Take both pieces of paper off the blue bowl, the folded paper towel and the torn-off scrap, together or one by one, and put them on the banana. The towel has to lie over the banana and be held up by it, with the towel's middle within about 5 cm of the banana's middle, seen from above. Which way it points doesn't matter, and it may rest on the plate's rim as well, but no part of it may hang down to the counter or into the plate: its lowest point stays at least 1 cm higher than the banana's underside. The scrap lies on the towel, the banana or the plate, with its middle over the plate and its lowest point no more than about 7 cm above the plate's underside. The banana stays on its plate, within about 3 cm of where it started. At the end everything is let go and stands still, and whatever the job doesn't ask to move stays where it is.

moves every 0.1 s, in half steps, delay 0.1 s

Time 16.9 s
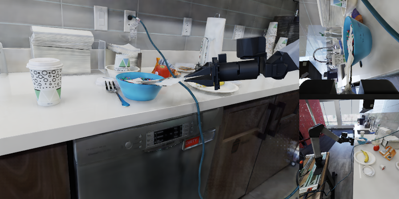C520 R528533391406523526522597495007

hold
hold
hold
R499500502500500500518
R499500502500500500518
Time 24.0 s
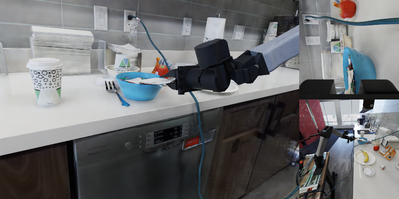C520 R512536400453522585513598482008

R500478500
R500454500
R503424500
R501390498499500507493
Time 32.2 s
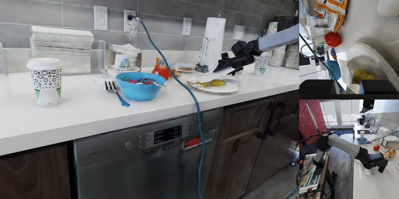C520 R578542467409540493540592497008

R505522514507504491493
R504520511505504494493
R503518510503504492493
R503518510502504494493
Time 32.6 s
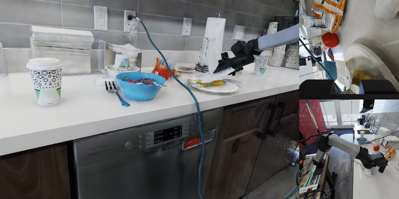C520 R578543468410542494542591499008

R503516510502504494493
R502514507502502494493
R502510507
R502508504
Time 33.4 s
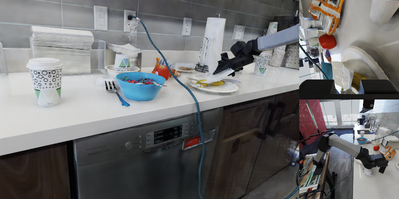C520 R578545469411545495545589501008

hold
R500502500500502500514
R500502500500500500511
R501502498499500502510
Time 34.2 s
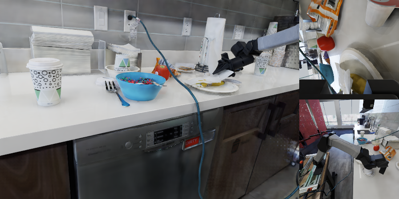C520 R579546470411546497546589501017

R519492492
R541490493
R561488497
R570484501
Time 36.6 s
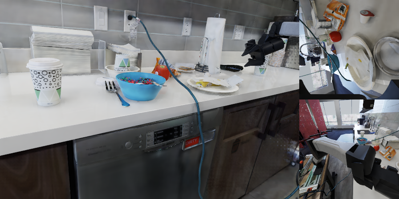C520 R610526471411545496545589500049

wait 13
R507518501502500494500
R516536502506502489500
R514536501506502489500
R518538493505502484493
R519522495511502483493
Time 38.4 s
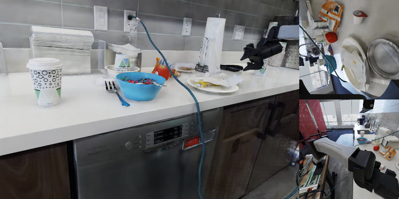C520 R611532472412546495546589500048

R521518493511502483500
R519502492513502487500
R516494492514502488500
R516492492514502488500
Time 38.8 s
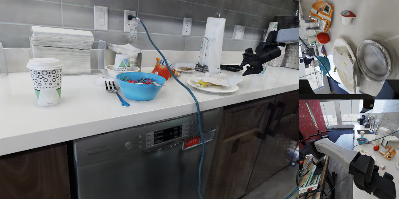C520 R612538472414551496551586500042

R516494492513502487500
R516498492513502487500
R513500493511502489500
R513496493510502490500
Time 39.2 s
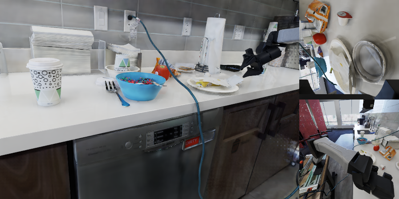C520 R613540472416554497554584502042

R512488491509500492500
R509482492511500493500
R509480492511500493500
R509478492509500495500
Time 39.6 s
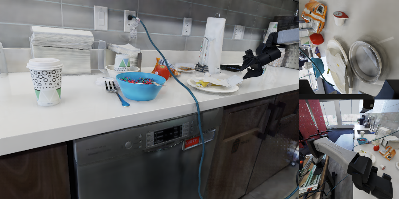C520 R613542472417555498555583502042

R509478492509500495500
R508480493508500496500
R505488496505500496500
R504498498
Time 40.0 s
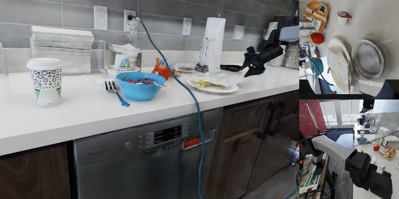C520 R614539471418557500557582506042

R503506500
R501506498
R500504500
hold
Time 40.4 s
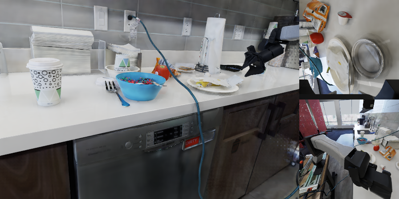C520 R614539471418558500558581506042

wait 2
R487510500500504500494
R476520499502504501494
R465522493497506500493
R459516488494506501500
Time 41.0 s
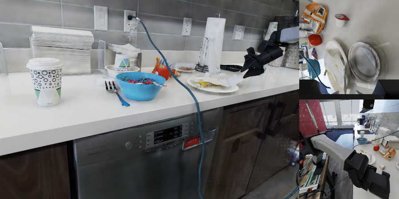C520 R614543472418558503558581508033

R463502486494504501500
R464500485494504501500
R467500490497506500500
R467502490497506500500
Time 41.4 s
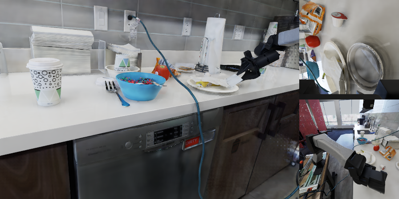C520 R609546471418557505558581506034

R473500489
R475498490496502499492
R475500493497502500492
R472500494
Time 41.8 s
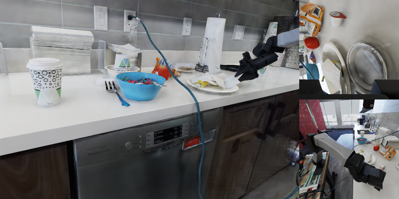C520 R607548471418558506558581505025

R472502491497502500500
R470504489
R473502489
R479498488
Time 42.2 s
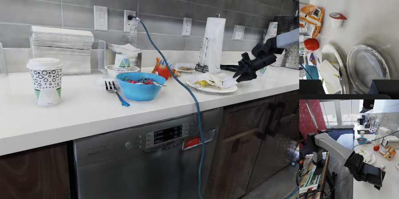C520 R605549471418557507558582504025

R482496491
R483494492
R483494492
R483494492
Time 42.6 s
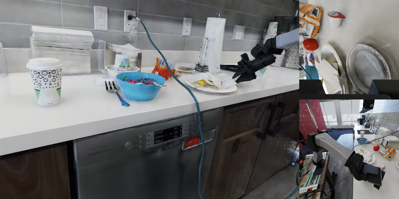C520 R605549471419558507558581503025

R485494493
R491496495
R497498498
hold
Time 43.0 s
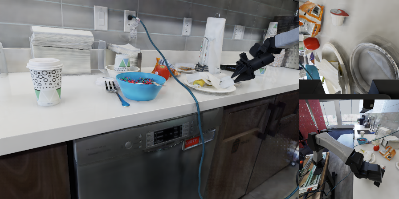C520 R603549470418558506558581503025

hold
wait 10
R493496499502500501506
R487490500502500501506
R481486498500502500509
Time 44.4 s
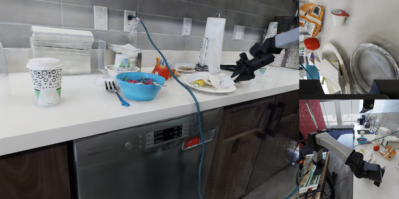C520 R602548470418557507558582504028

R477484497498502499506
R482488497498502499505
R490496500
R498500503
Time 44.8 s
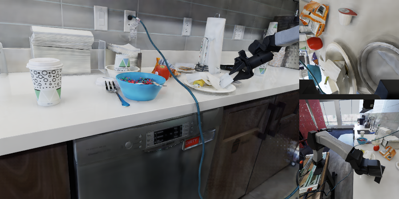C520 R599546469418557507557582505035

R499504504
R499504504
R499504504
R500502503
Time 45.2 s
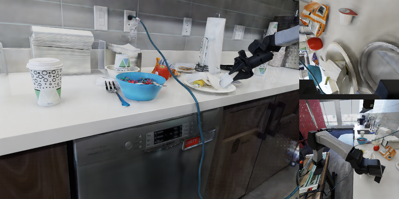C520 R599546469418557507557582504035

hold
hold
hold
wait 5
R499500502500498500465
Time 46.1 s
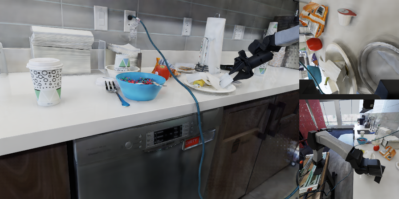C520 R599546469419558508558581504035

R499500502500498500465
R499504502500498500479
R498508499
R498508499
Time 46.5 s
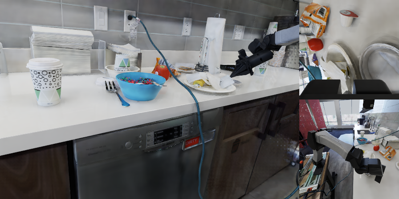C520 R599545470418557508558582504000

R498508499
R498508499
R500508500
R500508500
R500506500
R500504500
hold
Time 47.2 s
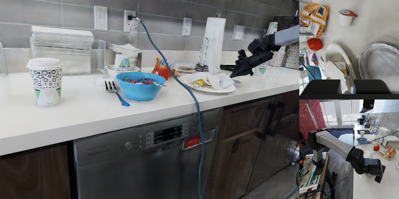C520 R599546470419558508558581504000

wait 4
R500492500498500506500
R498484499497498510500
R498478499497496513500
R500472500498496516500
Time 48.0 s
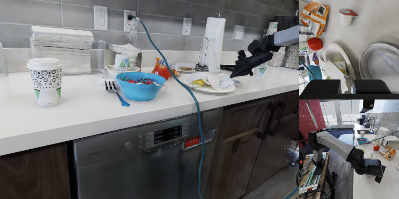C520 R599545470418556506557582504000

R503470502498496519500
R506468502498496519500
R506474502499498514500
R509480505500500510500
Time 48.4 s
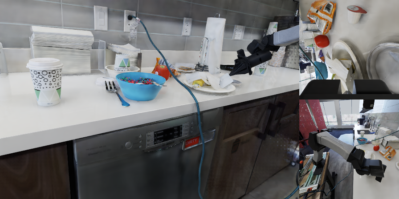C520 R597543469414551503551586504000

R511486506501502508500
R512488507501502506500
R514490508
R514492508
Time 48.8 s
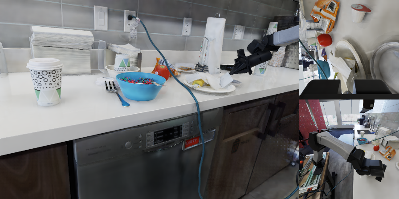C520 R597541468413549502549587504000

R511492509
R505494504
R500496500
hold
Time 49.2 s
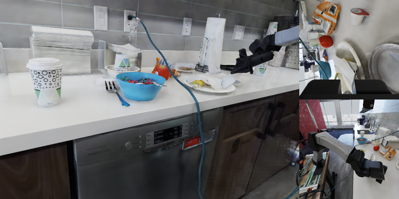C520 R599541470412547503547588504000

hold
hold
hold
hold
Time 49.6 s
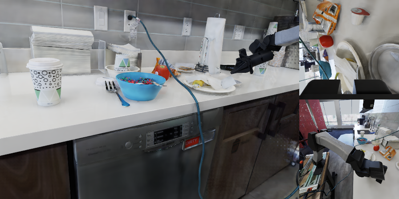C520 R599541470412547503547588504000

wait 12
R520500500502510501514
R537500501502516504508
R536496495498516503507
R539486495498520503504
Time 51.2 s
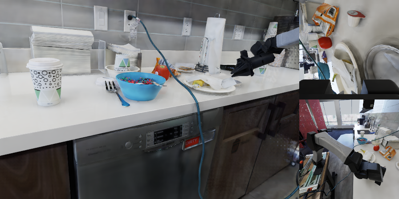C520 R601543470412546507547588504007

R532482495502518504514
R530482491499518504500
R525486494498516503500
R516494492496510502529
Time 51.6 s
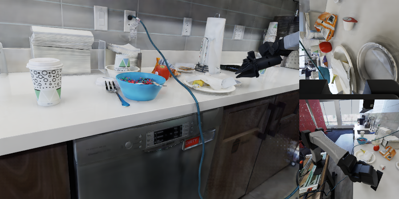C520 R606543471412544515545589503016

R506500492494506501530
R502504491497504500518
R501506493
R501510493
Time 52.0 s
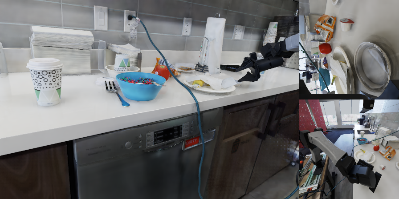C520 R607544471412544517545590501047

R501504493
R501500493
R501498493
R501498493
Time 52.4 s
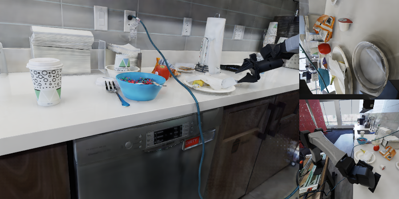C520 R607545470412544517544590501046

R501498493
R502498494
R501496496
R501492498
R501492498
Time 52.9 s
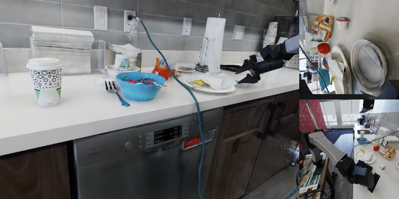C520 R607546470412544517544590499046

R500494500
hold
hold
hold
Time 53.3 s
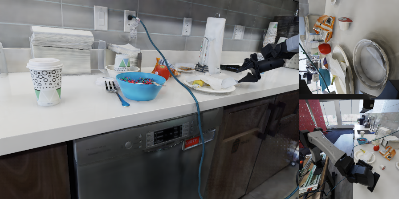C520 R607545470412544518544590500046

hold
R492502497500504500500
R485502493500508500500
R488500493497506500500
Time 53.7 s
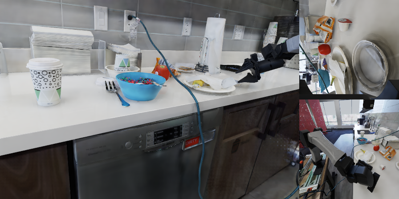C520 R607546470412543520544590501046

R483496489494506501500
R479498491496506499500
R480500490496506499500
R477498490496506499500
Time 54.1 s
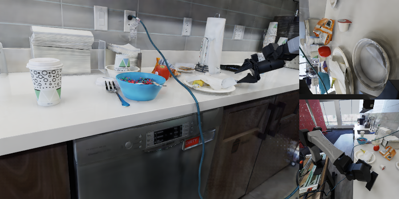C520 R605546469413544523544590499046

R479500491496506499500
R480500490496506499500
R485500493497504500500
R489500494
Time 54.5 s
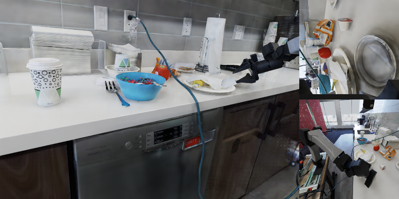C520 R603546468414544526545589497046

R492500497
R495498496
R495498496
R494498495
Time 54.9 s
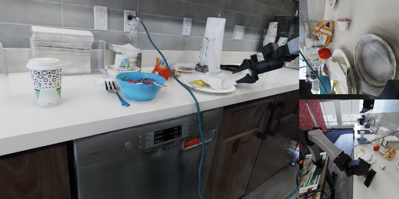C520 R603546468414544526545589495046

R494498495
R495498496
hold
hold
hold
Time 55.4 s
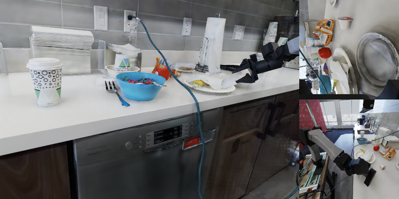C520 R602545467414544526544589496046

R496498502
R492496501
R487494500
R485492503
R484490505
R481490508
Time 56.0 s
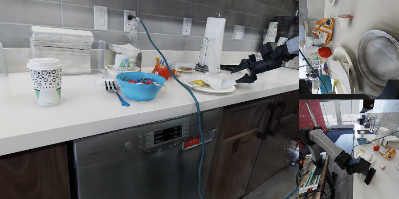C520 R600545467414544525545589495046

R480490510
R479490511
R486492512
R485492513
